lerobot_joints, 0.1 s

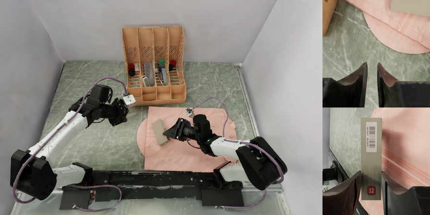R joints 30 76 14 33 -26 50, 213 -66 71, 47 78 -42, 19 -55 -81, 30. L joints -21 71 53 -36 28 33, 254 134 150, 32 -65 -69, -90 -44 0, 13. Camera -169 -1 947, 52 -3 -86, -1 -100 3
{"right_j1.pos": 30.2, "right_j2.pos": 75.5, "right_j3.pos": 14.3, "right_j4.pos": 33.3, "right_j5.pos": -26.0, "right_j6.pos": 50.0, "right_grip.pos": 34, "left_j1.pos": -21.2, "left_j2.pos": 71.1, "left_j3.pos": 53.2, "left_j4.pos": -36.0, "left_j5.pos": 28.3, "left_j6.pos": 33.1, "left_grip.pos": 15}

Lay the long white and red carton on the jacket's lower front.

{"right_j1.pos": 30.3, "right_j2.pos": 76.0, "right_j3.pos": 14.0, "right_j4.pos": 33.9, "right_j5.pos": -27.2, "right_j6.pos": 50.0, "right_grip.pos": 0, "left_j1.pos": -21.2, "left_j2.pos": 71.1, "left_j3.pos": 53.2, "left_j4.pos": -36.0, "left_j5.pos": 28.3, "left_j6.pos": 33.1, "left_grip.pos": 14}
